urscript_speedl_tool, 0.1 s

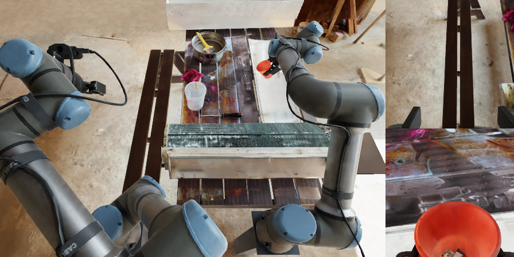R 399 900 934, -50 86 8, 15 0 99, 68. L -345 581 496, 0 88 48, 100 0 0, 87. Camera 997, 0 85 52, 100 0 0

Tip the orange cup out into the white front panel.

speedl(in_tool([-0.213, 0.023, -0.003, 0.04, -1.34, -0.14]), a=5) # right
rq_move(174) # right
speedl(in_tool([0.000, 0.000, 0.000, 0.00, 0.00, 0.00]), a=5) # left
rq_move(0) # left
